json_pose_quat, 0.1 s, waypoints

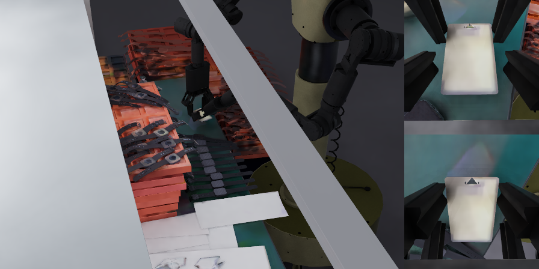R 501 -85 57, 1 0 -100, -93 -36 -1, 54. L 487 -51 54, 25 -66 -71, -93 -36 0, 69. Base. Camera 922 1882 1364, -18 -80 -58, -98 22 0
{"right": {"position": [0.501, -0.085, 0.057], "rotation": [0.003, -0.824, 0.566, -0.002], "gripper": 0.054}, "left": {"position": [0.487, -0.051, 0.054], "rotation": [0.217, 0.760, -0.525, 0.316], "gripper": 0.069}, "base": [0.000, 0.000, 0.000]}

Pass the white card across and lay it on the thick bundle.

{"right": {"rotation": [0.004, -0.823, 0.568, 0.000], "gripper": 0.052}, "left": {"rotation": [0.217, 0.761, -0.524, 0.316], "gripper": 0.064}}
